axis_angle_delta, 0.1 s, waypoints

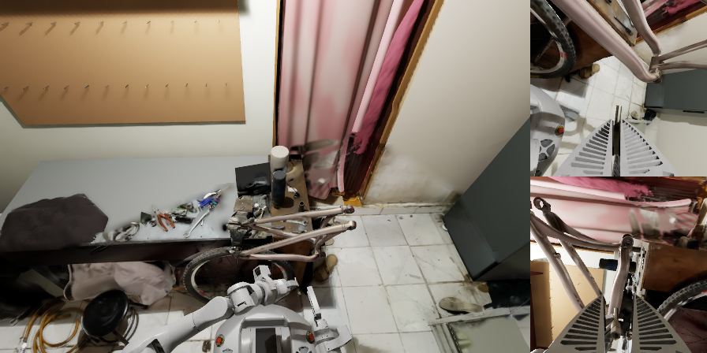R 344 -190 856, 99 15 -1, 1 -13 -99, 42. L 372 -128 865, 35 -62 -70, 19 -69 70, 9. Camera -53 17 2009, 67 -3 -74, -5 -100 0

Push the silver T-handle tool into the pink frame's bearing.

right position: 0.0 0.0 0.0; rotation: 0.49 -0.76 0.43 0.1; gripper: 4.2
left position: 0.2 -3.3 0.0; rotation: -0.44 0.32 0.84 4.4; gripper: 0.0
